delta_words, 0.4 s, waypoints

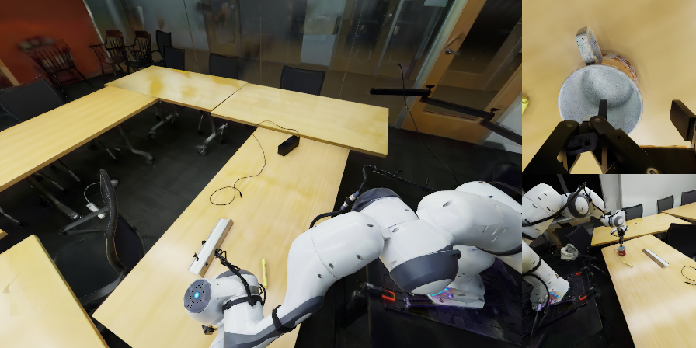R -122 872 168, 9 99 6, -82 11 -56, 65. Camera 978, -1 70 71, 100 1 0

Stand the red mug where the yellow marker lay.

R left 1 down 35 away 4 tipaway 0 close 1
